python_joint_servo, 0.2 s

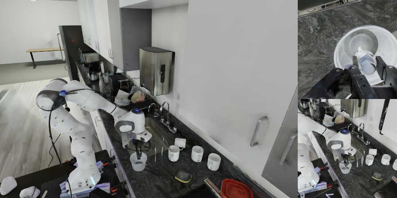R joints -11 -29 -10 -164 -7 135 0, 316 -112 244, 0 0 -100, 27 96 0, 30. Camera -8 -901 1054, 41 81 -42, 89 -46 0
arm.servo_j([-0.188, -0.500, -0.178, -2.866, -0.127, 2.364, -0.008])
arm.gripper.move(0.030)

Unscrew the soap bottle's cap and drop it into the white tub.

arm.servo_j([-0.186, -0.392, -0.179, -2.901, -0.125, 2.507, -0.002])
arm.gripper.move(0.000)
